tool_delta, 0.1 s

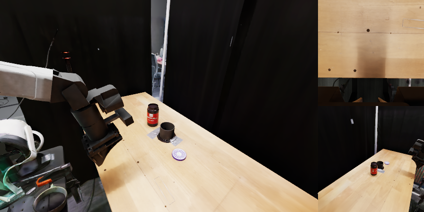R -181 359 291, 20 97 13, 60 -2 -80, 28. Camera 480, 2 47 88, 100 -5 0

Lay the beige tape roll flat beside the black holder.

R470505485501495500505
